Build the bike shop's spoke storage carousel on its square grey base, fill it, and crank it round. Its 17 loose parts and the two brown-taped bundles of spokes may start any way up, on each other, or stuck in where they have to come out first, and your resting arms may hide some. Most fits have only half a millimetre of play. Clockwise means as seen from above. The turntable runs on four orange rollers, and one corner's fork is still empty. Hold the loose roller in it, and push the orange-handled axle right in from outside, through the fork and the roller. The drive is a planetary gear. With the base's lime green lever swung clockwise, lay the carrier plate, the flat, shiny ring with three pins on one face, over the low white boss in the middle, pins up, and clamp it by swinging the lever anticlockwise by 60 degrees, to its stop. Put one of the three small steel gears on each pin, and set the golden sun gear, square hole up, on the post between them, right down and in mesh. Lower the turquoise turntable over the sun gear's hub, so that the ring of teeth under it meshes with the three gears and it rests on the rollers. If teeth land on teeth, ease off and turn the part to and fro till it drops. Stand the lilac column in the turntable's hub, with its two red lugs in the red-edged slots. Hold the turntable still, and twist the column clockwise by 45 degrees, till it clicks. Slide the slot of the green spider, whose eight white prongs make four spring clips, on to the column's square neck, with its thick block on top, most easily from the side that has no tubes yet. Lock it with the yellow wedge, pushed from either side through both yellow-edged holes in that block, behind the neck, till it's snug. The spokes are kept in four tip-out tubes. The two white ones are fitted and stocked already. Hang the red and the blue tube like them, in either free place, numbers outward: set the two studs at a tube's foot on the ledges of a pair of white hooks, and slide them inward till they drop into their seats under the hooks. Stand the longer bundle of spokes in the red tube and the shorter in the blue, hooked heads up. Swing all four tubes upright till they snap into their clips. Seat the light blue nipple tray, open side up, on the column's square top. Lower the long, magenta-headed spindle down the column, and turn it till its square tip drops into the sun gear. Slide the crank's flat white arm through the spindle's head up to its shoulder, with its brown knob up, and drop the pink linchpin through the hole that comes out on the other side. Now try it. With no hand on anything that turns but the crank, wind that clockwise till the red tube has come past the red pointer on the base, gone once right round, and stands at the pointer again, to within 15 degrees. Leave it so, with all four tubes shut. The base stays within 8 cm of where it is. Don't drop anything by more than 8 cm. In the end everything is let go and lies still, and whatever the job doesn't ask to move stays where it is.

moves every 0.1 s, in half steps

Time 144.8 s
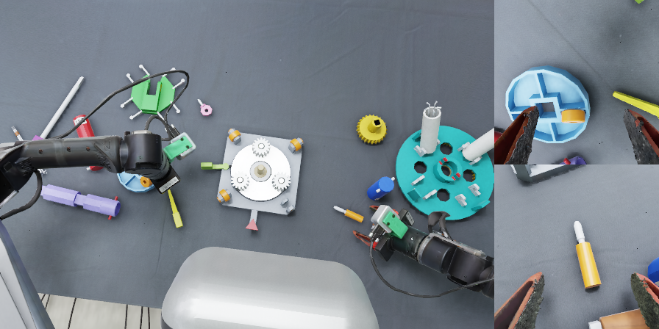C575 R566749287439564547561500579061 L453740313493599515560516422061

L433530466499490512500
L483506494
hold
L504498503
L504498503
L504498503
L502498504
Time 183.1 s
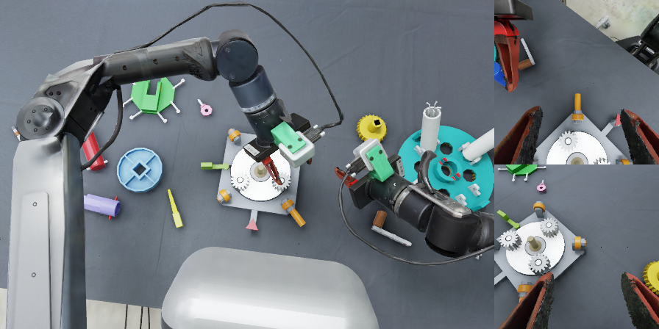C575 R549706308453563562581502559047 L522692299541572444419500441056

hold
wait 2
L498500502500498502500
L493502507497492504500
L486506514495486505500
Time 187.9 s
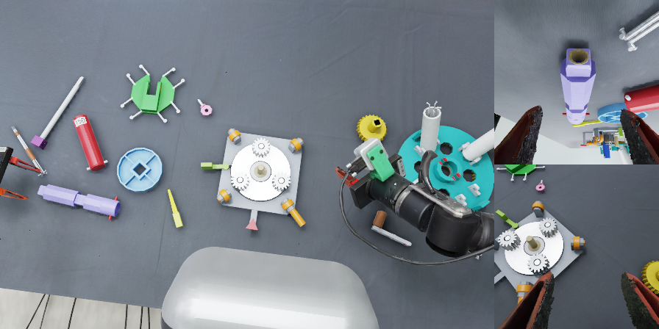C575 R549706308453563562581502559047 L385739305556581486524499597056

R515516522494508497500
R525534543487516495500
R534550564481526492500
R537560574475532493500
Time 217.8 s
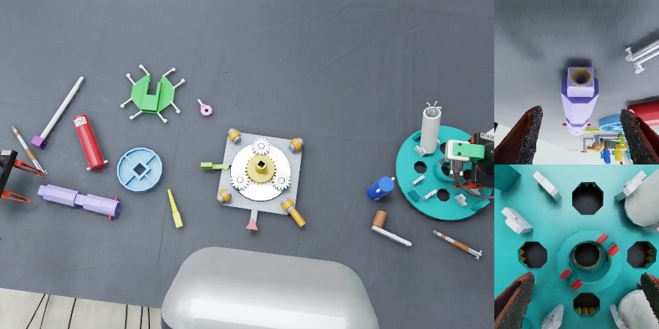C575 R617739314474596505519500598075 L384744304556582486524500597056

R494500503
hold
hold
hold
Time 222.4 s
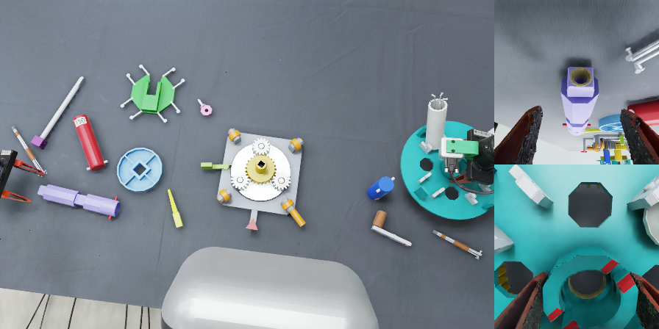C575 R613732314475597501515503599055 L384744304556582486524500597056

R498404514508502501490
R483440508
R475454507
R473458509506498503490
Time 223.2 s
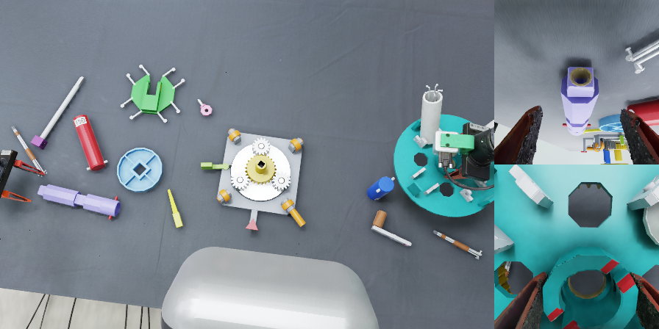C575 R605725313476597501516503599055 L384744304556582486524500597056

R465472512506498501490
R463472513506498503490
R463472515506498503490
R465472514506498501490
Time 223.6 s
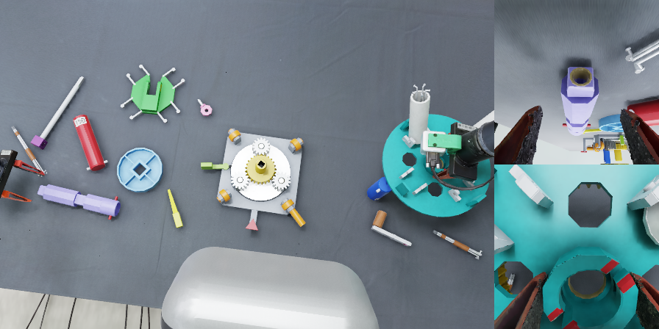C575 R599725313475597501516503599055 L384744304556582486524500597056

R465472514
R465472512506498501490
R465472512506498501490
R465472512506498501490
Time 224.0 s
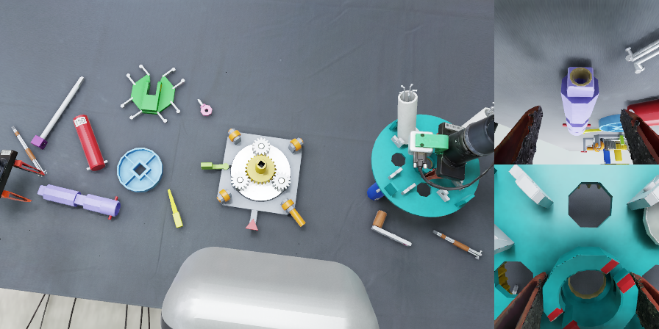C575 R594725313476597501516503599055 L384744304556582486524500597056

R463472515506498501490
R463472515506498501490
R463472515506498503490
R463472513506498503490
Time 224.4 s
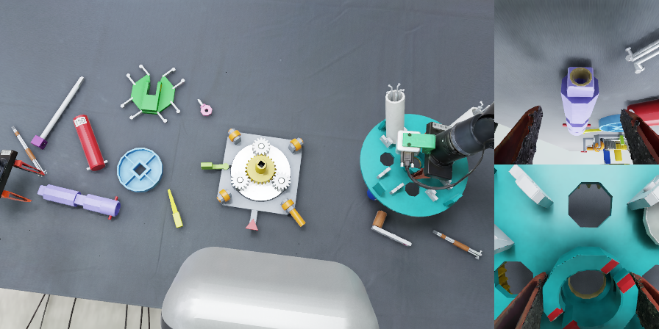C575 R588725314475597501516503599055 L384744304556582486524500597056

R465474512506498501490
R465474512506498501490
R463474513506498501490
R463474513506498501490
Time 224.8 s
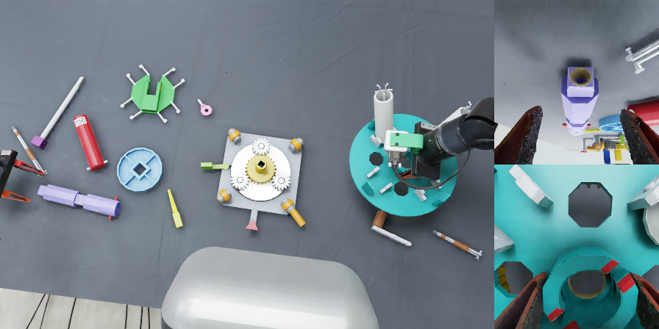C575 R582725314475597501516503599055 L384744304556582486524500597056

R463474513506496501490
R463474513506496501490
R463474511506498501490
R463474511506498501490
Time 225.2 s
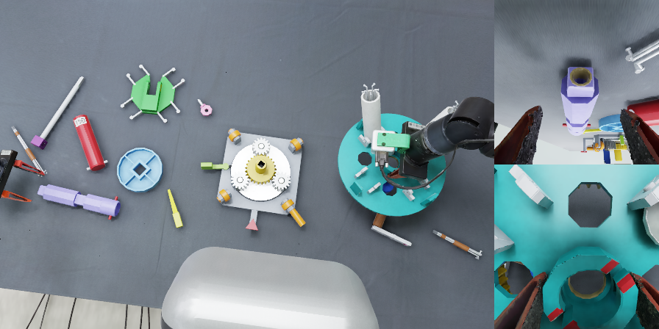C575 R576725314476597501515503599055 L384744304556582486524500597056

R463474511506498501490
R463474513506498501490
R463474513506496501490
R463474513506496501490
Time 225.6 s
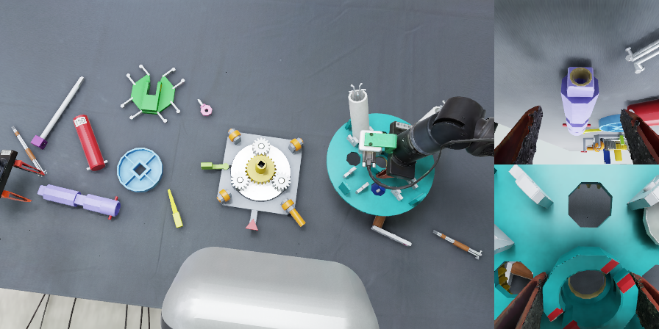C575 R571724314476597501515503599055 L384744304556582486524500597056

R463474511506498501490
R463474511506498501490
R463474511506498501490
R463474511506496501490
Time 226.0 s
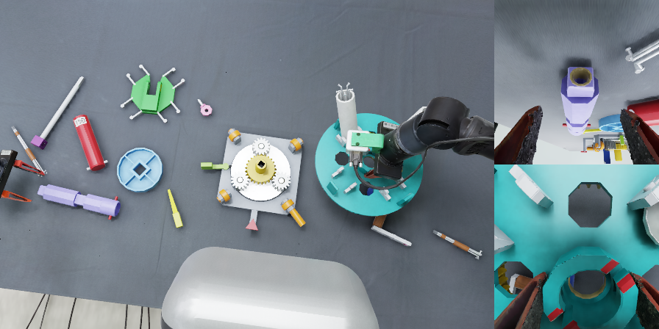C575 R564724314476597501515503599055 L384744304556582486524500597056

R465476510506496501490
R463476511506498501490
R463476511
R463476511504496502490
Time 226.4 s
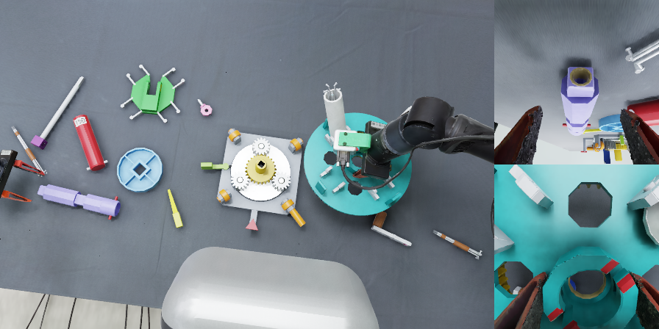C575 R558724314475597501515502599055 L384744304556582486524500597056

R463476509504496502490
R463476509
R465476510506498501490
R467476510506498501490
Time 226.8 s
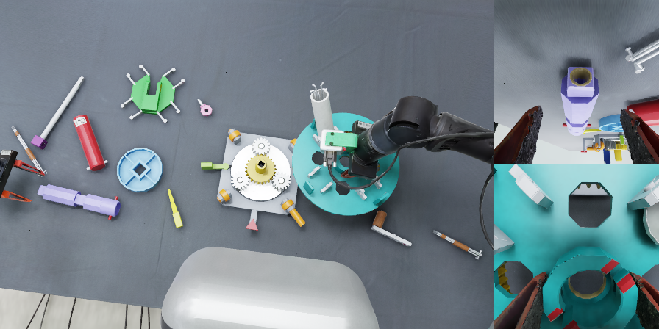C575 R552724314475597501515503599055 L384744304556582486524500597056

R467476510506498501490
R465476508506496501490
R463476509506496501490
R463476509
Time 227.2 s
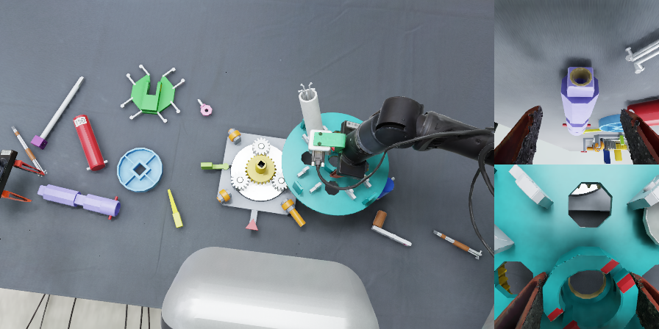C575 R546724314475597501515503599055 L384744304556582486524500597056

R463478509
R463478509
R465478510
R467478510
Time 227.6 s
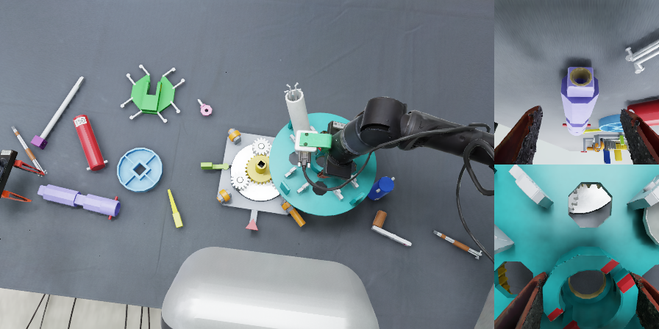C575 R540724314474597501514503599055 L384744304556582486524500597056

R467478510
R467478510
R465478510
R465478510
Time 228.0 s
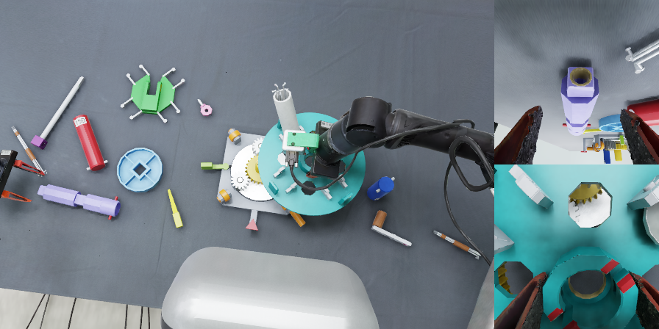C575 R535724314474597501514503599055 L384744304556582486524500597056

R465478510
R465480510
R467480510
R467478510
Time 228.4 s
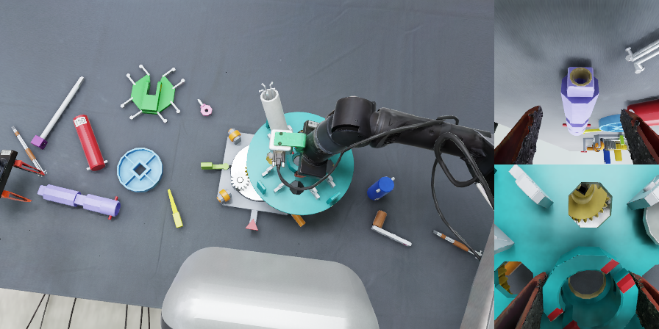C575 R528724314474597501514502599055 L384744304556582486524500597056

R467480508
R465480510
R465480508
R465482508504496500490
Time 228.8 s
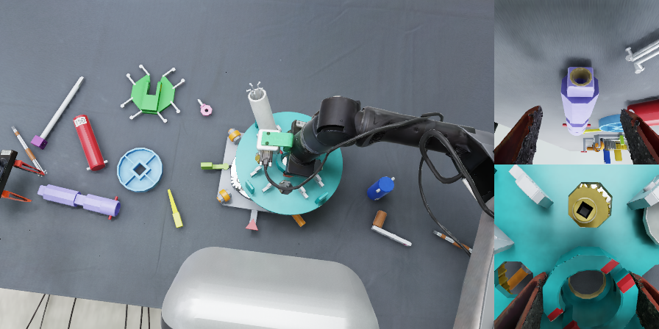C575 R522724314475597501514502599055 L384744304556582486524500597056

R465482508
R465482508
R468482506
R471482508
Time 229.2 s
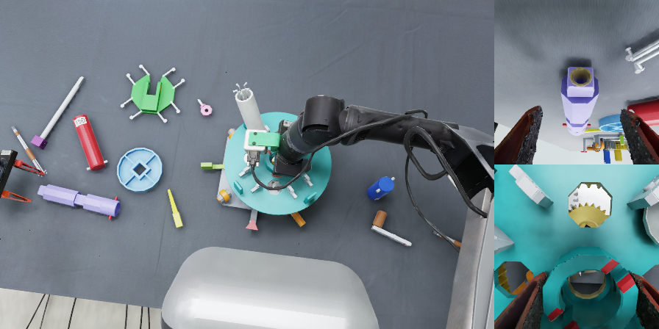C575 R517724314475597501513503599055 L384744304556582486524500597056

R481482508
R485486508
R487488510
R485492510
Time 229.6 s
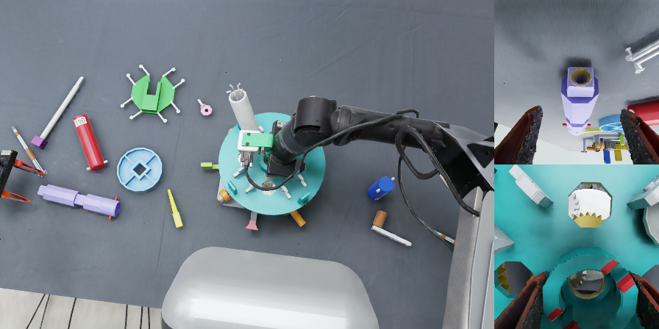C575 R514725314475597501513503599055 L384744304556582486524500597056

R485490508
R487488508
R491490507
R493492509
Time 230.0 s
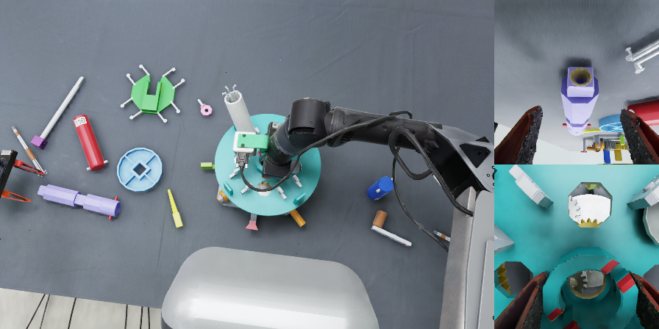C575 R512726314475597501513503599055 L384744304556582486524500597056

R495492509
R495490509
R495490509
R495490509
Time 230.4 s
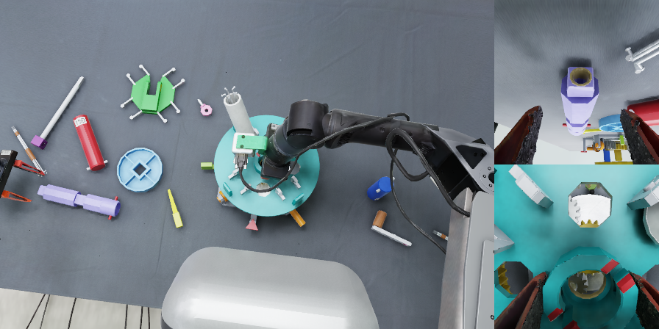C575 R511728314475597501513503599055 L384744304556582486524500597056

R495490509
R493490509
R493488511
R493488509504498502490
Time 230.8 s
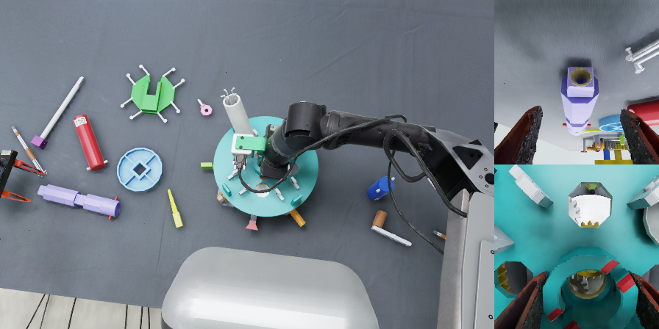C575 R511730314475597501514503599055 L384744304556582486524500597056

R493488509504498502490
R493490509506496501490
R493488511506496501490
R493488509
